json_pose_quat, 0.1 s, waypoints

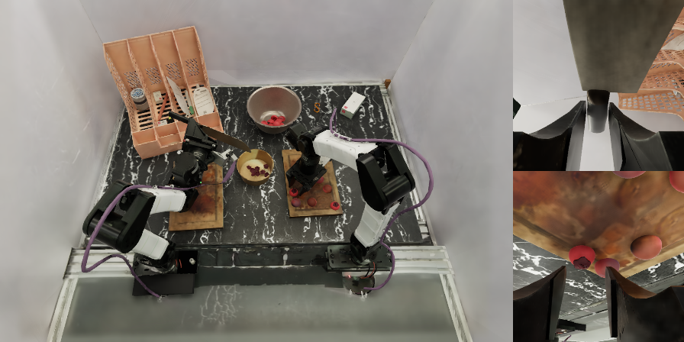R 231 -130 53, -3 -1 -100, -70 -71 3, 41. L 378 207 228, 99 -16 4, 9 30 -95, 22. Camera -203 23 971, 48 -1 -88, -4 -100 -1
{"right": {"position": [0.231, -0.130, 0.053], "rotation": [0.010, 0.925, -0.381, -0.013], "gripper": 0.041}, "left": {"position": [0.378, 0.207, 0.228], "rotation": [0.549, -0.359, 0.591, -0.469], "gripper": 0.022}}

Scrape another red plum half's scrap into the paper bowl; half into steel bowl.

{"right": {"position": [0.238, -0.126, 0.033], "rotation": [-0.002, 0.925, -0.380, -0.003], "gripper": 0.042}, "left": {"position": [0.378, 0.207, 0.227], "rotation": [0.548, -0.358, 0.592, -0.470], "gripper": 0.000}}
